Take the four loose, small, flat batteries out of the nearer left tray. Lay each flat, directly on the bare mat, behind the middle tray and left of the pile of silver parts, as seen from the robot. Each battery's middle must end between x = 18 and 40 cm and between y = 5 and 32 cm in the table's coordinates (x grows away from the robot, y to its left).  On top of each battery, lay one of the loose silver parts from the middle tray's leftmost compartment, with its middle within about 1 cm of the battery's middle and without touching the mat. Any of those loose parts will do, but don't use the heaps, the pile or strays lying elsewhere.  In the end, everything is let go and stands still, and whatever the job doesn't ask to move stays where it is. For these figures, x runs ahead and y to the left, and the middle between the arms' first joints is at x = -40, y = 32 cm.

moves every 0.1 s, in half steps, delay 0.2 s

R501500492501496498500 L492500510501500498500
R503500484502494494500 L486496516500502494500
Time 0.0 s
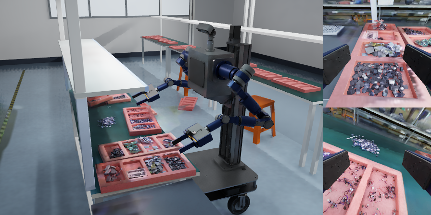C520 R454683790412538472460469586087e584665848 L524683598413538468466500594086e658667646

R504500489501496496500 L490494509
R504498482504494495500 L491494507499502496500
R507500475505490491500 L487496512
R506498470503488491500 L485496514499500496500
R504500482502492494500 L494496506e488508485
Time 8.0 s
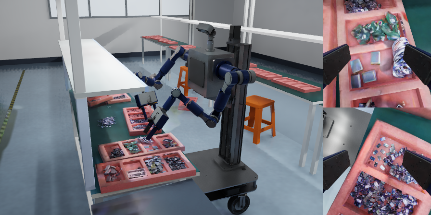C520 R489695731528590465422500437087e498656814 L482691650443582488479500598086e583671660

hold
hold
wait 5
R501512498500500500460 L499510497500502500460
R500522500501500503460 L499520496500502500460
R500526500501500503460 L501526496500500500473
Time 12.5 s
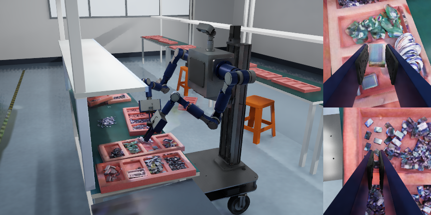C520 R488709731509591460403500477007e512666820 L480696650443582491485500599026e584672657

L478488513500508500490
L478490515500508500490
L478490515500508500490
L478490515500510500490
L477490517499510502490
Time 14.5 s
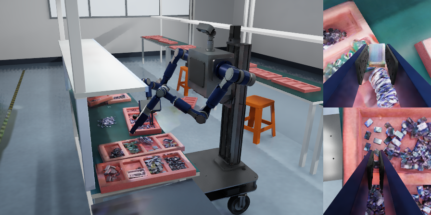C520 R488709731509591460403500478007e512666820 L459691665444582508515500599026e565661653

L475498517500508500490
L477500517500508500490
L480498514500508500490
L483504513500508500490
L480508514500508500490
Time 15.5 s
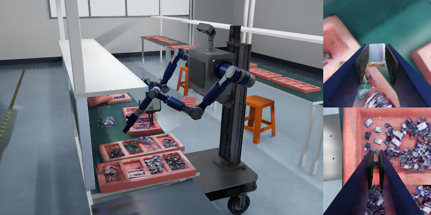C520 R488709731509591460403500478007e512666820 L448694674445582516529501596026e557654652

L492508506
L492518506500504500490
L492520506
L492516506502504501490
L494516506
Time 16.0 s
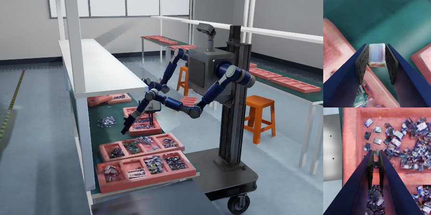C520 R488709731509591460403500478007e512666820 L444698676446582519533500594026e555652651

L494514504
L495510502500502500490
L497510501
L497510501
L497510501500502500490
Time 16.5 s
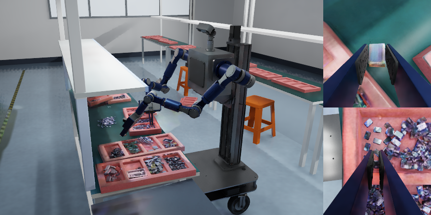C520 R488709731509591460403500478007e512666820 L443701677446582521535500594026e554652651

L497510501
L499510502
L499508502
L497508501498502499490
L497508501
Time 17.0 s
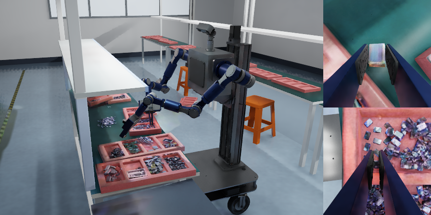C520 R488709731509591460403500478007e512666820 L442704678447582521536499593026e554651650

L497506501
hold
L500504500
L500508500
L499508502500502500490
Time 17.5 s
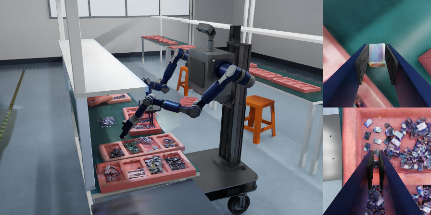C520 R488709731509591460403500478007e512666820 L442706678447582521537500593026e554651650

L499508502
L498508499
L498504499
L499502502
hold
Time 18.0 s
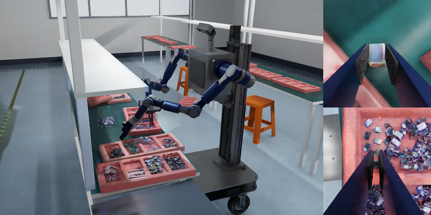C520 R488709731509591460403500478007e512666820 L442708678447582522538500593026e554651650

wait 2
L501506498
L503516499
L502518501
L502518501
R501492498 L500514500
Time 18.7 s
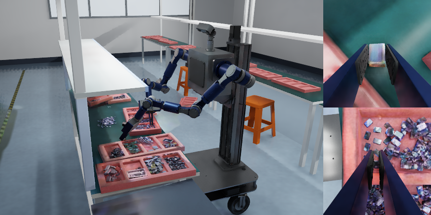C520 R488709731509591460403500478007e512666820 L442709678447582522538500593026e554651650

R501484496 L500510500
R499478497 L500504500500502500514
R497472497500502500494 L500500500500502500514
R497470497 L500500500500500500507
R499482497500502500494
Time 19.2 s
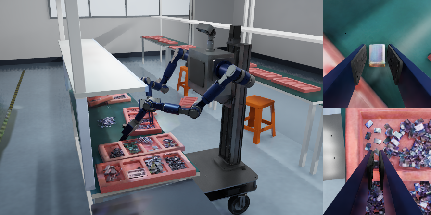C520 R488706731509591461402500478007e510666819 L442712678447582522538500592036e554652650

R494486494500506500494
R488484487500510500494
R485480482500510500494
R485480482500510500494
R485482482500510500494
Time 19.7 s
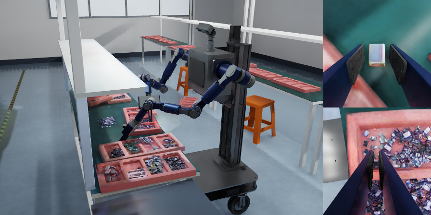C520 R486701729507591460401500483007e508664816 L442712678447582522539500592039e554652650

R488486485500508500494 L498498499
R486490485500508500494 L500494500
R483494481500510500494 L500488500
R482494479497510501494 L499486502
R483494477497510501494 L499486502
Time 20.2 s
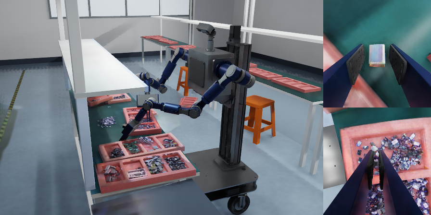C520 R482698725504592460400500492007e507663811 L442712678447582522538500592039e554652650

R483496481500508500494 L500488500
R483496481500508500494 L502482501502502501527
R482498479500510500494 L504476499502504501527
R483498477500510500494 L505474498500506500508
R483496477498510499494 L506472496
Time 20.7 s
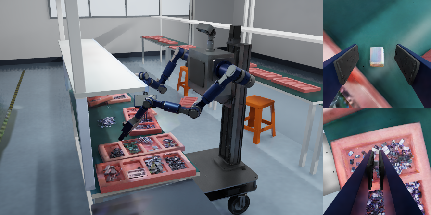C520 R477697720500591459400500500007e506662806 L442707678447582523539500592062e554652650

R484496479498510499494 L503474497500504500500
R485500482500508500494 L508478496500508500500
R486500485500506500494 L511476493500508500500
R486500485500506500494 L513476492500508500500
R486500485500508500494 L513476494500510500500
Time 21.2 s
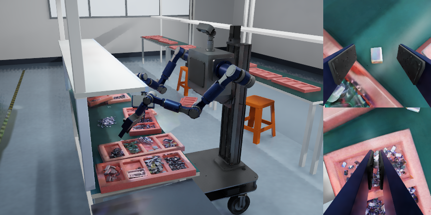C520 R473696715497591459400500509007e505661801 L444701677449582526544500590066e554652648

R486500485498508499494 L513476494500510500500
R486500485498506499494 L513476494499510502500
R488500485500506500494 L513478494499508502500
R488498485500506500494 L517484489502508501500
R486498485500508500494 L521488488502510501500
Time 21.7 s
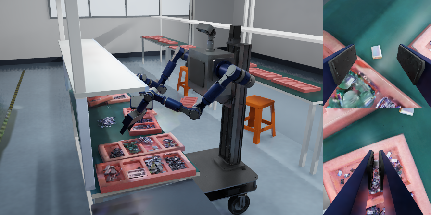C520 R470697711494591459401500515007e505660797 L447694676450581530552500585066e554652645

R486500485500508500494 L524492487502512501500
R487500483499506502494 L524492487502512501500
R487500483497506501494 L524490485501510503500
R486500485498506499494 L524490487501510503500
R488500487500506500494 L521494488500510500500
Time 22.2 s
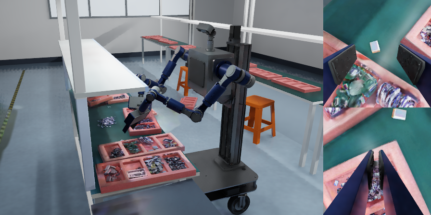C520 R466696707491591459402500521007e505659793 L453691673452580536560500580066e556655640

R490500486500506500494 L521496488500510500500
R490500486500506500494 L524498487502510501500
R489500488500506500494 L526500486502510501500
R489498488498506499494 L526500486501508503500
R488498485498506499494 L524502487501508503500
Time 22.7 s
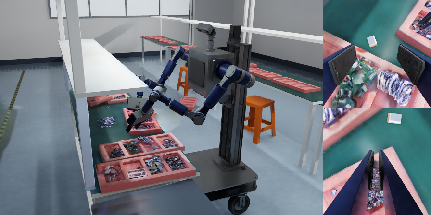C520 R463697703489591459403500526007e505658790 L459689670455579541568500574066e559657636

R488500485500506500494 L526502488502510501500
R488500485500506500494 L526500486502510501500
R493500491 L517500489502506501500
R493500491500504500494 L516500491502508501500
R491500490500506500494 L523500489501510503500
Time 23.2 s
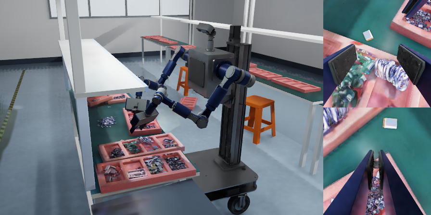C520 R461697700487591460405500531007e505656786 L465689666458578546573500568066e562660631

R491498488500506500494 L526500486502510501500
R491500488500506500494 L526500486502510501500
R489500488 L524500485502510501500
R489500488498504499494 L524500485502510501500
R489500488498506499494 L524500485504510501500
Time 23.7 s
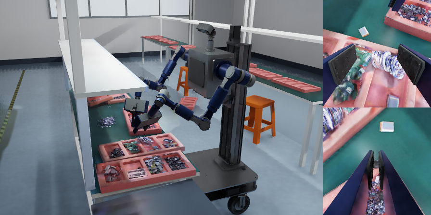C520 R458697698485591460406500535007e505655784 L471689663461577551579500561066e565662627

R493500491 L518500491502506501500
R494500492499504502494 L518500491502506501500
R494502492 L523500489501508503500
R493504491500504500494 L524502485502510501500
R493504491500506500494 L524500485502510501500
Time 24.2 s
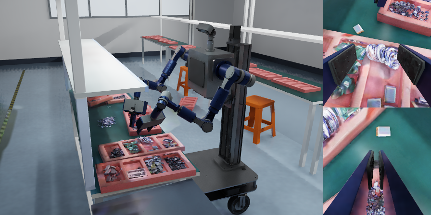C520 R456697695483590460408500539007e505654782 L477689660464575555584500555066e568663623

R493502491 L524500485502510501500
R491502490500504500494 L526500486502510501500
R493502491 L524500487502508501500
R493502491500506500494 L522502487502508501500
R493504491500506500494 L524502487502510501500
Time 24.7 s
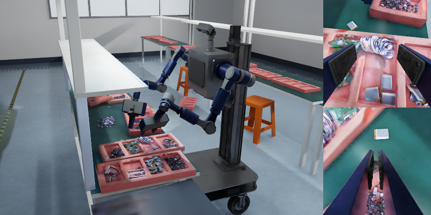C520 R454698693482590461409500542007e505653779 L483689657469574559588500547066e571663619

R493504489498504499494 L526502488502510501500
R491504490498506499494 L526504488502510501500
R493504491 L524504485502510501500
R494504492500504500494 L519502490500506500500
R496504494 L511510493498504499500
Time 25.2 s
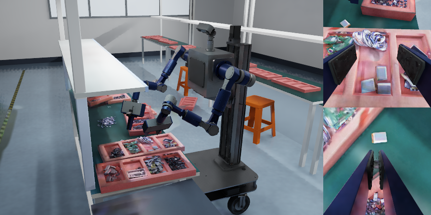C520 R452699691480590461411500546007e505652777 L490690653473573563592500538066e574664615

R495506496500504500494 L508516494
R495508496 L508518496496502499500
R498506495 L507516498
R498504495500502500494 L505514498498502499500
R497504497 L506514496
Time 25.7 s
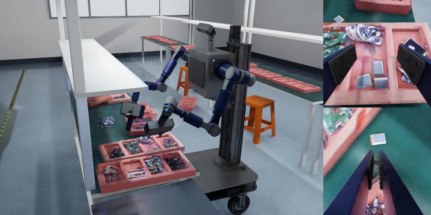C520 R451701689479590462413500549007e506651776 L493693652476574563594500535066e575664614

R497504497 L503512497498502499500
R499504497500502500494 L503510499
R499504497 L500510500496500499500
R499504497500502500494 L498508499
R499504497 L500508500
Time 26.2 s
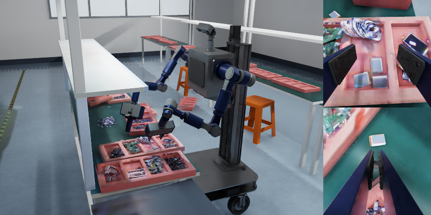C520 R450702688478590462413500550007e506651775 L494696651478575562594500534066e576665613

L500508500
R498504499500502500494 L500508500498500499500
R498504499 L500508500
R499504497 L500508500498500499500
R499502497500502500494 L498508499
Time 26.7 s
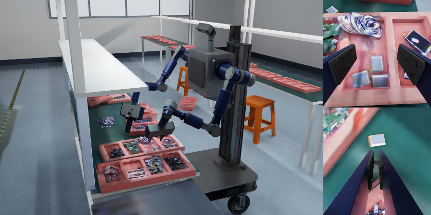C520 R449703688478590463414500551007e506651774 L494699651478576561594500534066e577665614

R499504497 L498508499498498499500
R499506497500502500494 L499508502
R498506499 L499508502498500499500
R499506497498502499494 L500508500
L500504500
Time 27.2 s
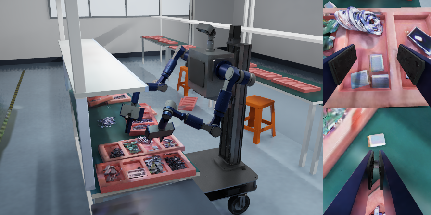C520 R449704688477590463415500552007e506650774 L494701651478578559594500535066e577666614

hold
hold
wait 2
R495502490 L495504496498500499468
R488502479 L491506495496500499468
R488502474 L492506497496500499488
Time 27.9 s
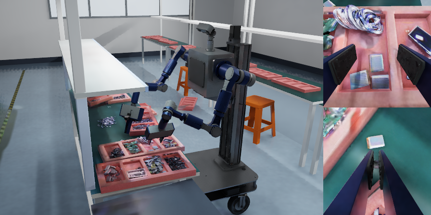C520 R449705687477590463415500553007e506650773 L494702651479578559594500535056e577666614

R488500474 L496506499
R488502474 L498508499
R487502476 L498508499498498499500
R488506479 L500510500
R488510479 L504514501496500499500
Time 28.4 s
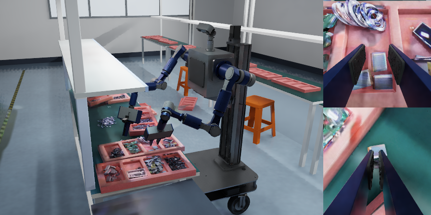C520 R446706681477590463415501553007e505644768 L493704650479579557594500535036e576665614

R490510480 L504514501
R496512488 L504514501
R498518495 L504514501498498499500
R499520502 L502512501
R501518504 L500510500496500499500
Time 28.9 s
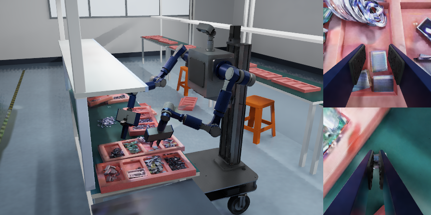C520 R443709677477590463415501553007e504638764 L493707650479581555594500535035e577666615

R499508502 L500506500
R499500496
R499498496500500500515
R498498499500500500515
R500500500500500500507 L500502500500500500477
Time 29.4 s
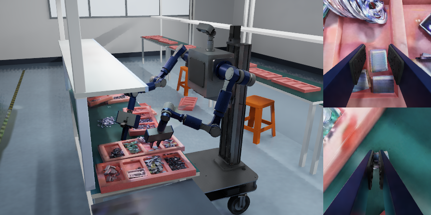C520 R443712677477590463415501553010e504638763 L493708650479582553593501535035e577666615

R500500500 L500502500500500500477
R500486500 L502502501501500498487
R501476503 L502504501501500498487
R501482503 L502502501500500500487
R503482503500494500529 L501496498
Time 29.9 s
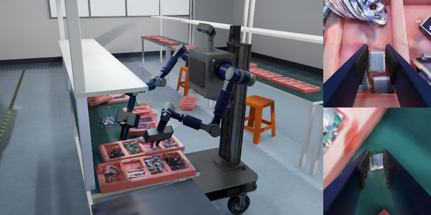C520 R443710676477590463415501553021e504638763 L493708651479582554593500536026e577666615

R507476505500486500529 L497492497
R506474506500484500509 L494488498
R510476508500482500500 L498480499
R511480510500480500500 L500474500
R513482511500478500500 L499472497500498500490
